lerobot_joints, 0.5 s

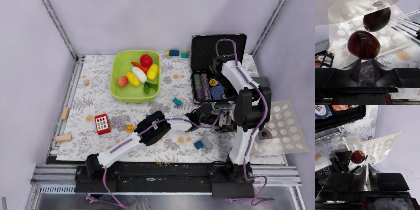R joints 8 113 95 -85 41 14, 307 -367 159, -7 -67 -74, 2 -74 67, 8. L joints -62 165 121 39 42 15, 236 -360 24, -24 -97 -6, -95 24 -21, 40. Camera -182 6 950, 51 2 -86, 1 -100 -2
{"right_j1.pos": 7.8, "right_j2.pos": 113.3, "right_j3.pos": 95.3, "right_j4.pos": -85.4, "right_j5.pos": 41.0, "right_j6.pos": 13.6, "right_grip.pos": 9, "left_j1.pos": -62.5, "left_j2.pos": 165.3, "left_j3.pos": 121.4, "left_j4.pos": 39.3, "left_j5.pos": 41.6, "left_j6.pos": 14.9, "left_grip.pos": 44}

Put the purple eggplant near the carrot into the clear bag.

{"right_j1.pos": 8.4, "right_j2.pos": 113.3, "right_j3.pos": 95.4, "right_j4.pos": -81.8, "right_j5.pos": 34.7, "right_j6.pos": 14.2, "right_grip.pos": 0, "left_j1.pos": -61.3, "left_j2.pos": 159.2, "left_j3.pos": 111.7, "left_j4.pos": 42.2, "left_j5.pos": 40.9, "left_j6.pos": 16.0, "left_grip.pos": 44}
